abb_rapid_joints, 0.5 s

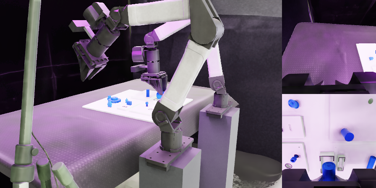R joints 17 102 72 -64 -1 16, 244 -164 66, -7 -1 -100, 0 -100 1, 29. L joints 5 65 60 -36 4 3, 311 266 199, 75 -1 -67, 0 -100 1, 28. Camera -328 951 382, 51 -82 -25, -85 -53 0
T_ROB_R: MoveAbsJ [16.6,102.1,71.9,-63.6,-0.6,16.4], vmax, fine, tool0;
T_ROB_R: g_MoveTo 28.7;
T_ROB_L: MoveAbsJ [4.6,65.4,59.6,-36.0,3.9,2.7], vmax, fine, tool0;
T_ROB_L: g_MoveTo 27.8;

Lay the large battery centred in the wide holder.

T_ROB_R: MoveAbsJ [16.7,102.0,73.2,-63.6,-0.8,17.0], vmax, fine, tool0;
T_ROB_R: g_MoveTo 18.9;
T_ROB_L: g_MoveTo 27.3;
